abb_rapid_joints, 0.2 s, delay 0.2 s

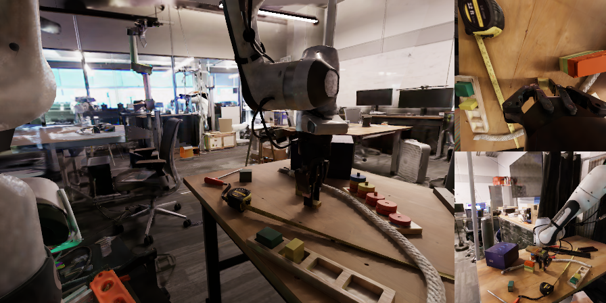R joints -33 24 29 -124 -19 143 93, 559 -38 19, -1 1 -100, 100 9 -1, 26. Camera 71 -308 258, 62 75 -21, 77 -64 -3
MoveAbsJ [-32.8,23.7,28.7,-124.0,-18.6,142.6,93.3], vmax, fine, tool0;
g_MoveTo 26.4;

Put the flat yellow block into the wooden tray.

MoveAbsJ [-36.0,12.6,28.4,-130.2,-9.7,140.4,99.3], vmax, fine, tool0;
g_MoveTo 0.0;
